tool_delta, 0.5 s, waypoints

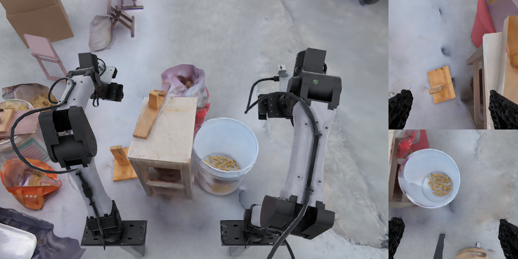R 241 540 437, 3 87 49, 100 -2 -1, 94. L -338 713 665, 6 85 53, 99 1 -13, 77. Camera 1296, -1 82 57, 100 1 0

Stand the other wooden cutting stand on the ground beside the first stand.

R500500500 L535646509494502521499
